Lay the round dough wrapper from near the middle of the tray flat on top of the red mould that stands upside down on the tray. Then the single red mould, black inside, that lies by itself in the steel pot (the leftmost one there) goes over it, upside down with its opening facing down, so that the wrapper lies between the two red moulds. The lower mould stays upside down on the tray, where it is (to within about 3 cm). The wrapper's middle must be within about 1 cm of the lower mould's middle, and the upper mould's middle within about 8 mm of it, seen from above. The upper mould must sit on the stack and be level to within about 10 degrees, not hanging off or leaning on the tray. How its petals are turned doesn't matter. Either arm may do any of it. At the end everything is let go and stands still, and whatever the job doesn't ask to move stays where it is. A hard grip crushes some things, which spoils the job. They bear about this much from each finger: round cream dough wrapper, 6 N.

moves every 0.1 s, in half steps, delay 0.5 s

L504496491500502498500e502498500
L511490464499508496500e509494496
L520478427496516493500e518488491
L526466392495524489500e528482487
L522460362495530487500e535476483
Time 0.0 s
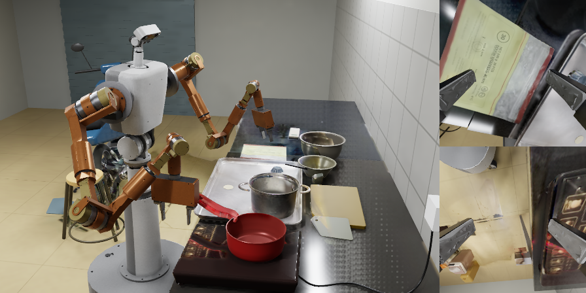C520 R464692586499600498595500468084e409672553 L563691795525597493530486406084e502693800

L508456337493534489500e540472477
L487456320494538491500e543466474
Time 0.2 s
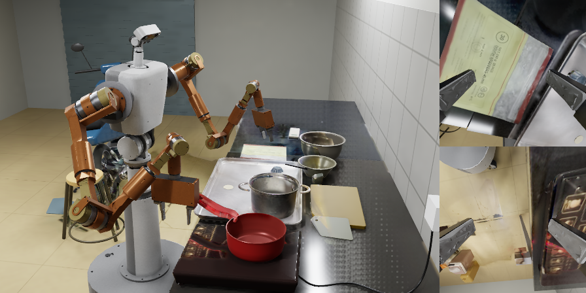C520 R464692586499600498595500468084e409672553 L564691793525596492529485406084e502693800

L463462309494540493500e544460472
L437476312498540499500e544458470
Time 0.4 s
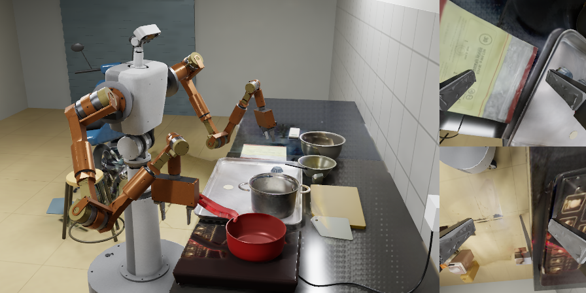C520 R464692586499600498595500468084e409672553 L566688783528595489522482404084e505691798

L411492323500538502500e543454468
L394512344506534507500e542452469
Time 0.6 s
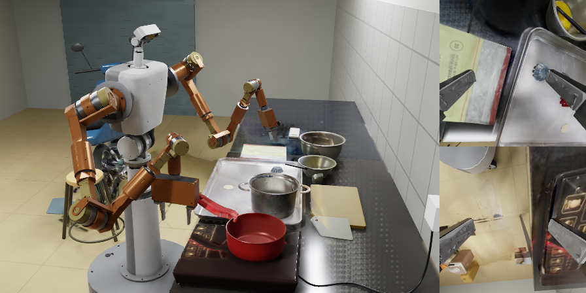C520 R464692586499600498595500468084e409672553 L568683767531594483510479403084e509689796

L382532371511530512500e542450469
L378548401516524513500e538450470
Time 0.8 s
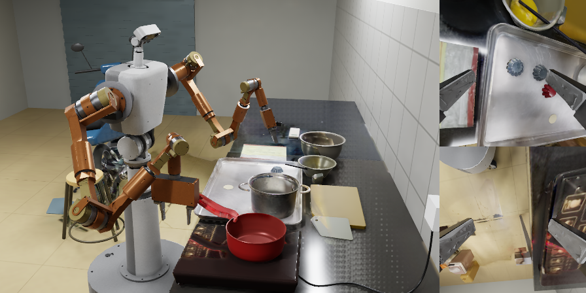C520 R464692586499600498595500468084e409672553 L566678747531592475495476403084e514685793

L383560431520518513500e531450469
L396568457524512512500e527452470
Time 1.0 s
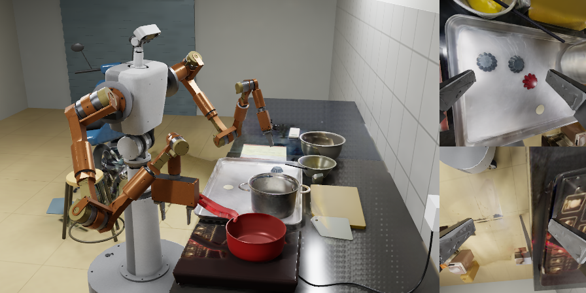C520 R464692586499600498595500468084e409672553 L558676726527592470481475405084e518680789

L410572480526506512500e524454473
L427570498524500512500e521460478
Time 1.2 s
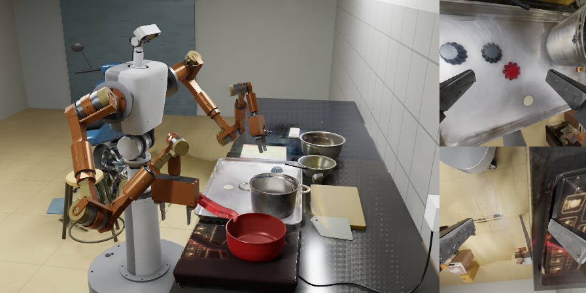C520 R464692586499600498595500468084e409672553 L549677713522593469472475407084e522676787

L445562510523496509500e516466483
L460550514520494505500e513472484
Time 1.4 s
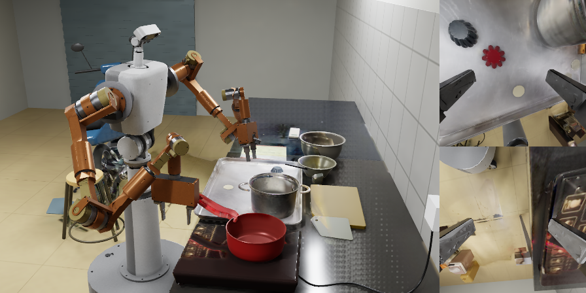C520 R464692586499600498595500468084e409672553 L532683700512596474464480409084e527669782

L472538513514496505500e508480490
L486524512509498502500e505490495
